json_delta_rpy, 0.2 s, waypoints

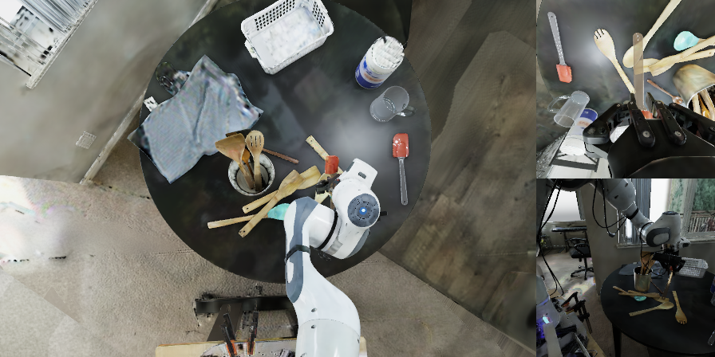R 643 -256 248, 25 0 -97, -17 99 -4, 25. Camera 578 -54 1390, 7 -1 -100, -5 -100 0

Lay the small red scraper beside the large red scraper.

{"arm": {"position": {"x": 0.9, "y": -39.6, "z": -26.4}, "rotation": {"roll": -2.1, "pitch": 1.8, "yaw": -1.2}, "grip": 0.00}}
